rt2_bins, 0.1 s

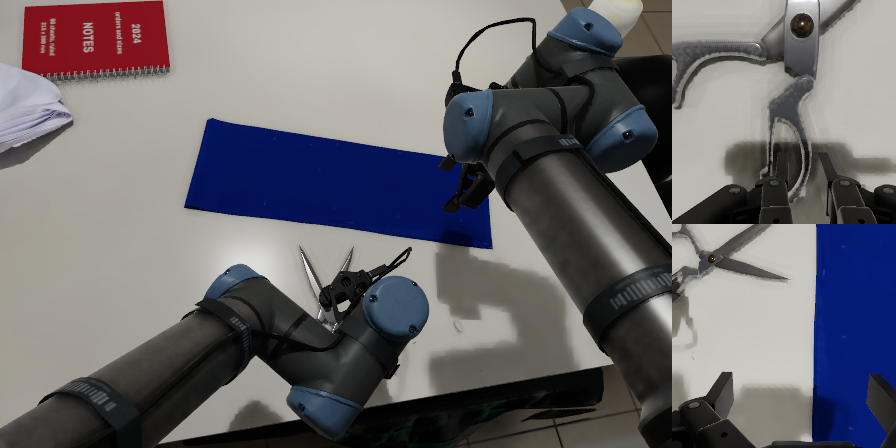R 494 -360 192, -13 30 -95, 94 -25 -21, 88. L 281 -192 22, 1 0 -100, 31 -95 0, 22. Camera 154 -30 851, 40 -19 -90, -17 -98 13

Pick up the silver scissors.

0 128 128 128 128 128 128 0 127 132 139 128 128 129 145
